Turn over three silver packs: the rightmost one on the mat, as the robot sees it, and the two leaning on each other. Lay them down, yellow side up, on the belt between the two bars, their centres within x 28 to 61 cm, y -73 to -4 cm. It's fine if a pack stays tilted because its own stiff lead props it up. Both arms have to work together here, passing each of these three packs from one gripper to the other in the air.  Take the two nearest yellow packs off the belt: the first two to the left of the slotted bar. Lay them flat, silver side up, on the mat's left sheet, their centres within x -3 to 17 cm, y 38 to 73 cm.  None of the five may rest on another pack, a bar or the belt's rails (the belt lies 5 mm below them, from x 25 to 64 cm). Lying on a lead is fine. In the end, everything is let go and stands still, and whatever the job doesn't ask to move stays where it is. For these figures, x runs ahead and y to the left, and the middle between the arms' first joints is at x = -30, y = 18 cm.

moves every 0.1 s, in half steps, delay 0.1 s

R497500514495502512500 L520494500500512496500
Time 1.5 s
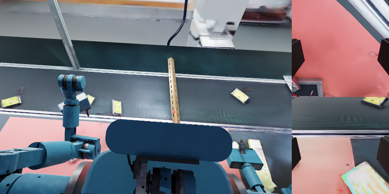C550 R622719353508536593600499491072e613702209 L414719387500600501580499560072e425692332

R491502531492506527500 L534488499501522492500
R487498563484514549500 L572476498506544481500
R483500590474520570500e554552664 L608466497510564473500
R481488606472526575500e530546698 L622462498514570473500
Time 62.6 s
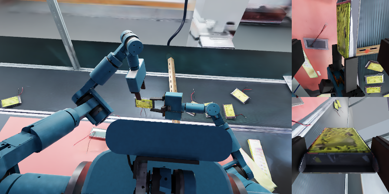C550 R512690392405518524492408537058e608699306 L499673395516598492526504596072e442642361

R500500500589486479490
R500500500587484479490
R500500500587484479490 Le483484509
R500500500587486479490 Le479482512
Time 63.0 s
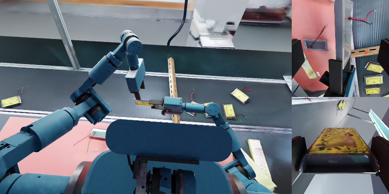C550 R512690392405517524475409467058e610699306 L499673395516598492526504597072e440641362

R500502500588486477490 L496500502
R500500500588484477490
R500500500583484479490
R500500500579486481490
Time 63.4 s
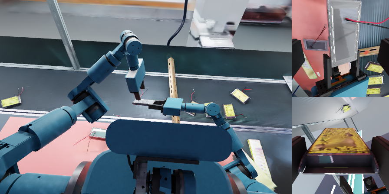C550 R512690392405518524470458414058e612698307 L499673395516598492526503597072e438640363

R500500500555490487490
R500500500533494491490 Le487486507
R500500500516498495490 Le489486507
hold
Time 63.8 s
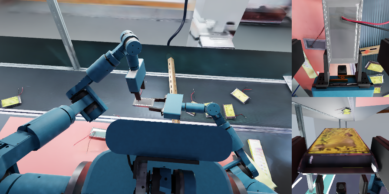C550 R512690392405518524475496403058e613698307 L499673395516598492526504597072e437639363

hold
hold
hold
hold
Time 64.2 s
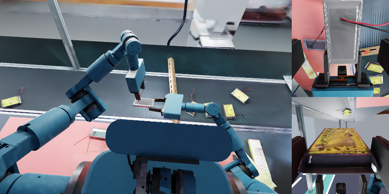C550 R512690392405518524475496403058e613698307 L499673395516598492526503597072e436639363

hold
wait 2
L504510500
L510522497
L520544494
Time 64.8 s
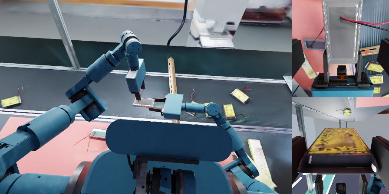C550 R512690392405518524475496403058e613698307 L499674395516598492526503597072e436640363

L528562494502500500500
L525566492
L521560490
L515542493
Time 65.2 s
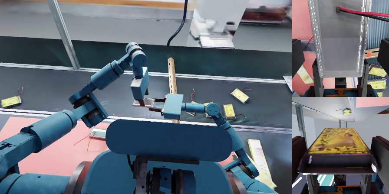C550 R512690392405518524475496403058e613698307 L505686394517598494526502597072e438646361

L508524495
L504512498500500500475e489492507
L500504500500500500475e485486509
L494500502500500502487
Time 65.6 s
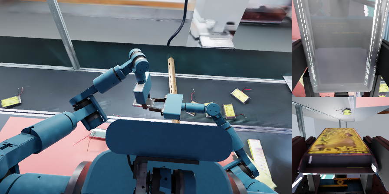C550 R512690392405518524475496403058e613698307 L507691393517598493526502597060e438648361

L500500500500500500489
L500500500500500500489
L500500500500500500489
R500500500500500500515
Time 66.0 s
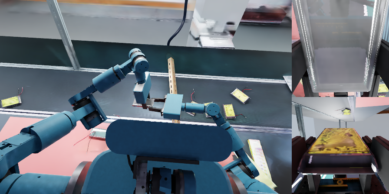C550 R512690392405518524475496403058e613698307 L507691393517598493525502597059e437648361

R500500500500500500515
R516498497500500502508
R531496491
R557492485 L482504496
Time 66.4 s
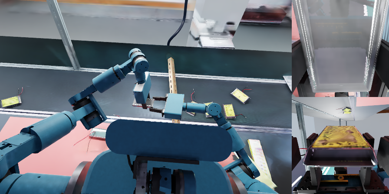C550 R514689392405517525475497403072e615698306 L507691393517598493525502597059e436648361

R579488481 L461510493500500502490
R565490487 L425522488502498504490
R542494493 L392532483502496506490
R520498496 L372538483500496506490
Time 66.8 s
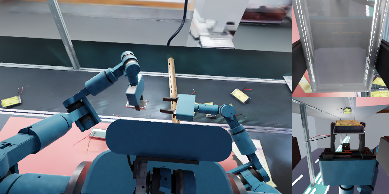C550 R527687388405517525474497403072e624699303 L494694391514599495524502597059e427654361

R506500500 L372538479500498506490
L370538479502496506490e417570465
L372536479502496506490e426572456
L374540476500496506490
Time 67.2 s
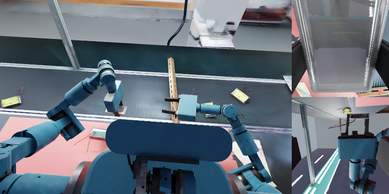C550 R529687388405517525474497403072e625699302 L466702387510599496523502597059e406667356

L372538479500496506490
L368538479500496506490
L370538479502496506490e413540441
L370538477502496506490e418538435
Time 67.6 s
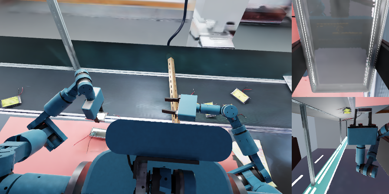C550 R529687388405517525474497403072e625699302 L438710382506600498520501598059e386676346

L371538475500496506490
L374546478500496506490
L380556480500496506490
L424574484e456530431
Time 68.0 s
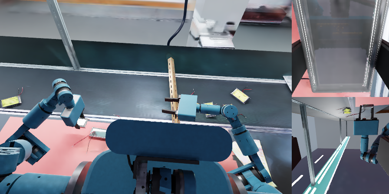C550 R529687388405517525474497403072e625699302 L412719378502600499518501598059e368681332

L467588491e493542444
L491576493
L498558494
L500534496
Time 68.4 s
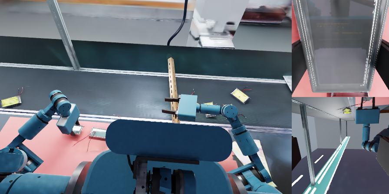C550 R529687388405517525474497403072e625699302 L404735376501600499517501599059e363687321

L502514496
L500506498
hold
hold
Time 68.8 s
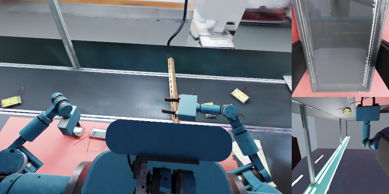C550 R529687388405517525474497403072e625699302 L404738376501600499517501599059e363688320

hold
L500500500500500502514
L500500500502500502514
L502484500500500500507
L500470500
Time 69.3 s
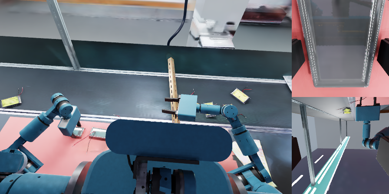C550 R529687388405517525474497403072e625699302 L404738376500600499517501598071e363688320

L501442514
L500420522
L501414536
L504418544e529470554
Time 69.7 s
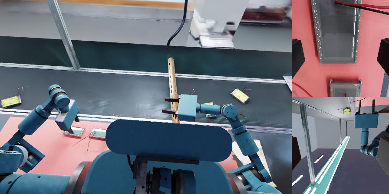C550 R529687388405517525474497403072e625699302 L404725379500600498518502598071e364683327

L505440536e527480540
L506464524
L501482510
L500494504
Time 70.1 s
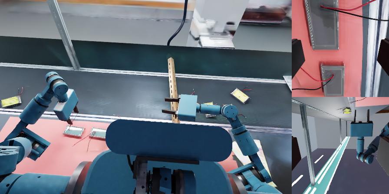C550 R529687388405517525474497403072e625699302 L405713385500600499517501598071e368678335

hold
hold
hold
hold
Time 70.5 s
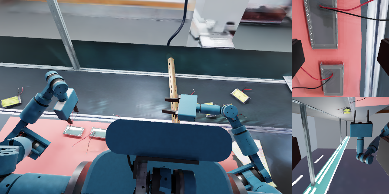C550 R529687388405517525474497403072e625699302 L405713385500600499517501598071e368678335

hold
hold
hold
hold
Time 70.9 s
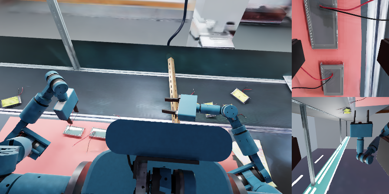C550 R529687388405517525474497403072e625699302 L405713385500600499517501598071e368678335

hold
hold
hold
hold
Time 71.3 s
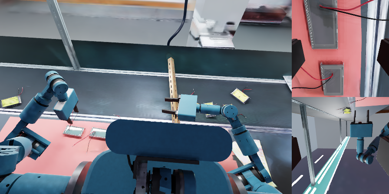C550 R529687388405517525474497403072e625699302 L405713385500600499517501598071e368678335

done
